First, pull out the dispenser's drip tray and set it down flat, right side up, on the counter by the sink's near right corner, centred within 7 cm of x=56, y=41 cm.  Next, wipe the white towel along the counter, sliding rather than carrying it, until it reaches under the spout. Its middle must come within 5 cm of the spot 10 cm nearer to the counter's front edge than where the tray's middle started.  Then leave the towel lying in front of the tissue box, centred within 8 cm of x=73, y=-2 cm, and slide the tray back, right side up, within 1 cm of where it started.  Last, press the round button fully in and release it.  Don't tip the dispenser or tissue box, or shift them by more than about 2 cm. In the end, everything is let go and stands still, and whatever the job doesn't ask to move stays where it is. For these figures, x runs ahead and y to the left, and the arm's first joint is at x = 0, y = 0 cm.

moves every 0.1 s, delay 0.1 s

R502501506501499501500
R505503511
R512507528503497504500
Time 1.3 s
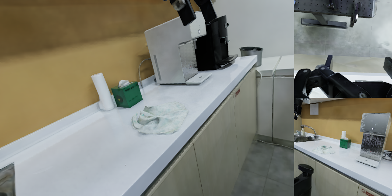C518 R527495325517596478431496428083e621416285

R519511543505495506500
R527515561507492509500
R534517570508491510500
R538518574509490511500
R539518574509490512500
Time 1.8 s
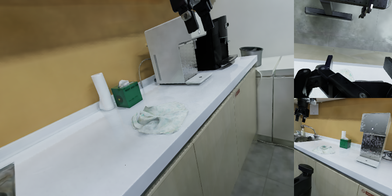C518 R532499340513598482435494424083e622416285

R539519574509489512500
R538518573510489512500
R538518573510489511500
R537518572510489511500
R536518573510489510500
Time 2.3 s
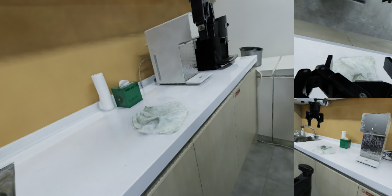C518 R547506371498600493446493416083e625416287

R535519574510489510500
R533521576510490510500
R532523577510491510500
R528526577510493511500
R524526577510495513500
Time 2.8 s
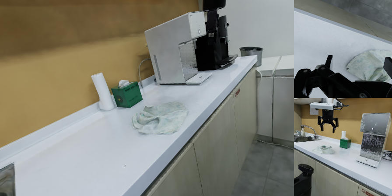C518 R559512395485599503455496411083e624415292

R521527579510498514500
R519528581510500515500
R516531582511503516500
R514534583512505516500
R511538584513508516500
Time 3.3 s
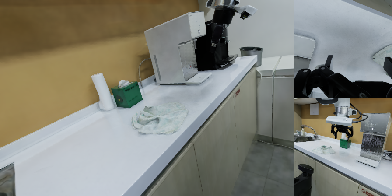C518 R569524424463591515455497411083e615416309

R510540586513510516500
R511543587513511516500
R513544588513512517500
R512541582512511516500
R509537575511509516500
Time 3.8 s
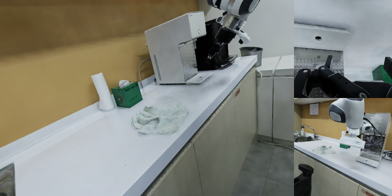C518 R573538451446577535442496419083e600424330

R505527560509506513500
R502517546507504510500
R499507531505501506500
R497499520504500504500
R497495513504499502500
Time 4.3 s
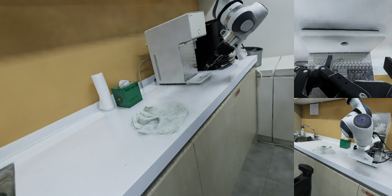C518 R576549467440567545436494424083e595435346

R498494509503499502500
R499495507503499502500
R499496506503499502500
R500497505
R500499503
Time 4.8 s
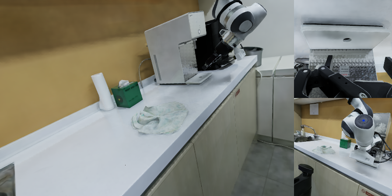C518 R576547469439565546436494423083e595436347

hold
hold
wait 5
R501501505499501500500
R500502509498501501500
R500507524496503503500
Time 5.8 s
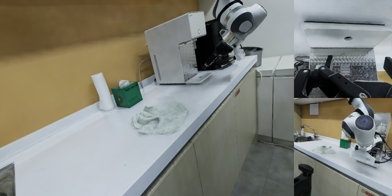C518 R575547470438564546437495423083e596437348

R500512536494504506500
R500518550492505508500
R500523560490506509500
R499528561490506508500
R497532558490505507500
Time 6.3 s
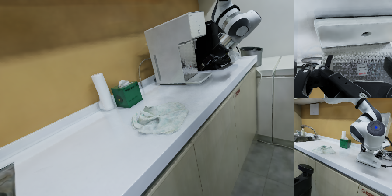C518 R576550483435561546434485426083e596446357

R494535542492503504500
R492536528494502502500
R488526510496501500500
R484514498
R478503483
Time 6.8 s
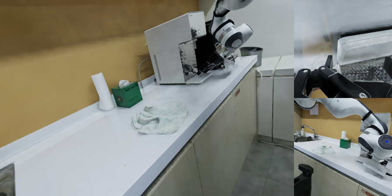C518 R574562494434561543433478429083e596461366

R474497471
R471497459
R469496448
R469496442499501498500
R471496438499501497500
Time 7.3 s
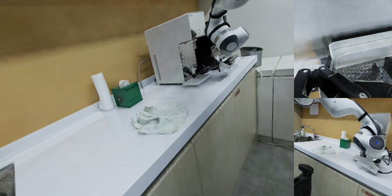C518 R564563487432559543434476429083e593457364

R475490440499502497500
R478485442499502497500
R478474449500501496477
R478466455502501495477
R469472460509500491480
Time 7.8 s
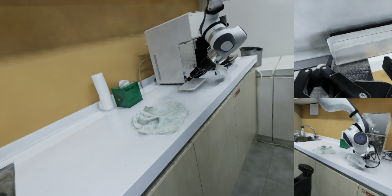C518 R552560472432560543434477429075e589447355

R459482461515500487490
R463493464515499487500
R471501467511499487500
R489502477506500491500
R502499485503501494500
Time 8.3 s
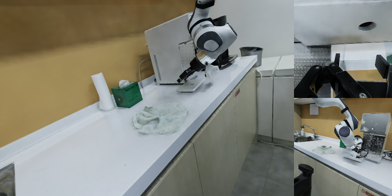C518 R536555463438558552433495426060e583441347

R509497490501501496500
R511496491501501496500
R510496491500501497500
R509495491500501497500
R506495492
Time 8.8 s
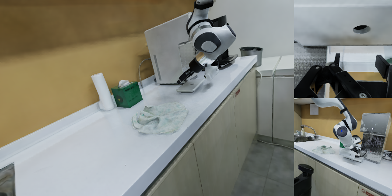C518 R536556462440559553433499426060e582440346

R504496493
R501498495
R499500497
R498501499
R498502501
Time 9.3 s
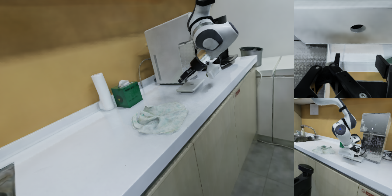C518 R538554460441560554433500426060e583438344

R499502502
R500502502
R501502502
R500502502
R500502502
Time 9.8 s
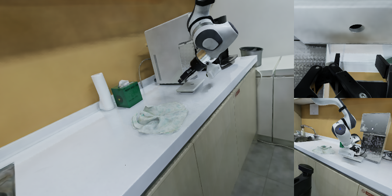C518 R538554460441560554433500426060e583438344

R499502502
R499502502
R495503503
R491505505500499501500
R480509509501496502500
R470512513502495503500
R469518515502495503500
R473523515502496503500
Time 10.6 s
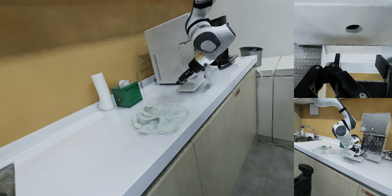C518 R534556460439560552435500424060e581440345

R486522509501496502500
R497518503501497501500
R510509491499493498500
R520502481497489496500
R530501471494486493500
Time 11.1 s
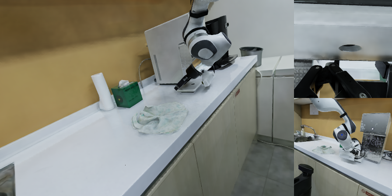C518 R531563461438561549439502421060e579445348

R536500463491485492500
R540498460490485492500
R540497459490485492500
R541495461491485492500
R541496461491486492500
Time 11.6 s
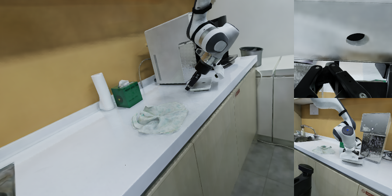C518 R544565452441573533455504411060e583440346

R542495463492486493500
R542495465493486495500
R541494468494487498500
R540494470495487500500
R532494475496489502500
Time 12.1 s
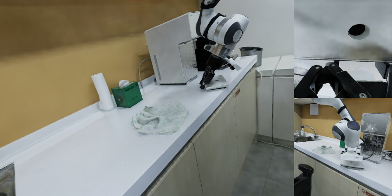C518 R559565444445581520470503405060e588436343

R523494479498491503500
R512494484498493503500
R504494486498495502500
R500494488498496502500
R499494489499497502500
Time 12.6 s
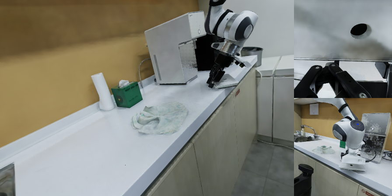C518 R568565440444582514477501403060e592434344

R499494489499497502500
R499494490499497502500
R500494491499498502500
R500495495
R501496497
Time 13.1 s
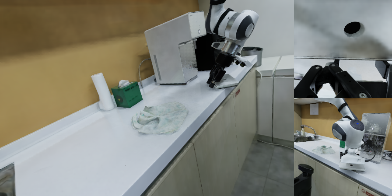C518 R567564438443581512480500402060e592434343

hold
hold
hold
R499502501
R500502501
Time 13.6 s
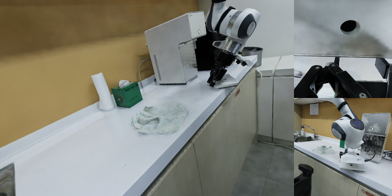C518 R568563437442581512480500402060e594433342

R500502502
R501502502
R501502502
R501502502
R501502502
R500495502
R499489503
R502478502499503502500
R504466501497507504500
R515466492493518511500
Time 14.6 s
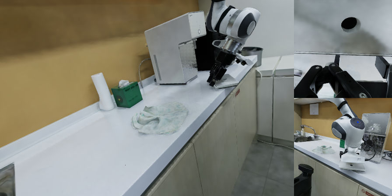C518 R568561437442581512480500402060e595432341

R526469481490527517500
R535476471487534522500
R538479467486538525500
R536480466486540526500
R533480467486540526500
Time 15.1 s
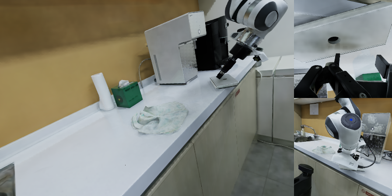C518 R580555432433571524450482415060e603426335

R527482468486540527500
R522484470486540528500
R517488472485539529500
R514491474485539529500
R509495476485538530500
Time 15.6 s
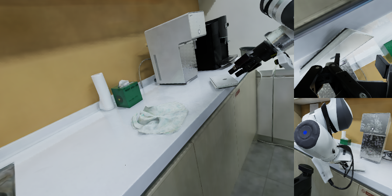C518 R591552422431555547428450452060e611421327

R506498478486538530500
R504500479486538531500
R504502479485537531500
R504507483485536532500
R502512487486535533500
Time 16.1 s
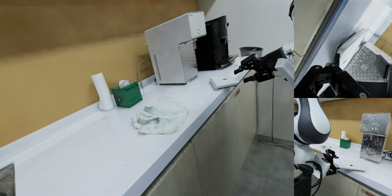C518 R593555414440542568439421496060e612420325

R501521494487532534500
R500531500488529534500
R498531511497520530500
R496527519505513526500
R496521524511508520500
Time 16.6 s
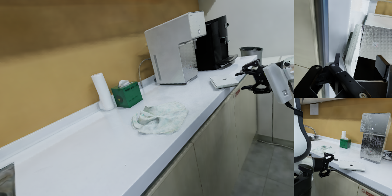C518 R590559412451527583479404518060e608425334

R497518527513505516500
R499516525511503511500e497547553
R500514521508502508500e505538540
R504511516505503505500
R506507511503503502500
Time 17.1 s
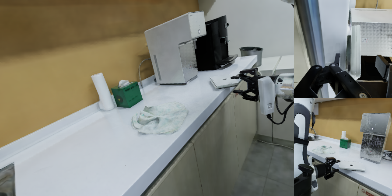C518 R587562418451506587497400505060e604439353

R505505507
R504503505
R504503505
R504503504
R504503504
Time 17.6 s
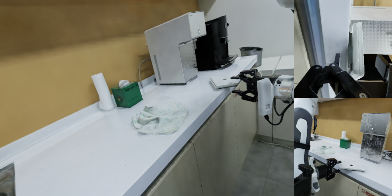C518 R588563420452503588499400503060e605442355

R503503502
R501503501
hold
hold
hold
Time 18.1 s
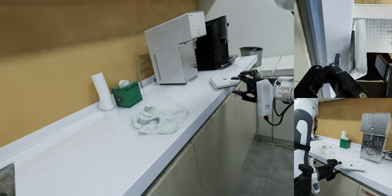C518 R589564421453503588498400503060e605443356

hold
hold
R500499500500500500460
R500499500500500500460
R500499500500500500460
